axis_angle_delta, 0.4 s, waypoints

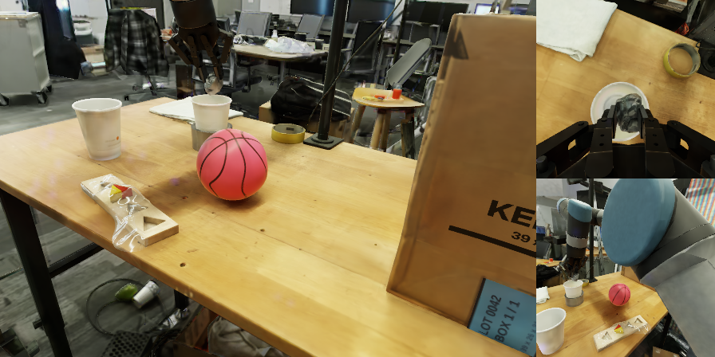R 695 157 165, 36 2 -93, 36 -93 12, 23. Camera 115 -371 312, 76 48 -44, 56 -83 6

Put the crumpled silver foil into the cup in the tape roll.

position: 0.6 0.4 -4.7; rotation: -0.14 0.65 0.75 0.1; gripper: 0.0
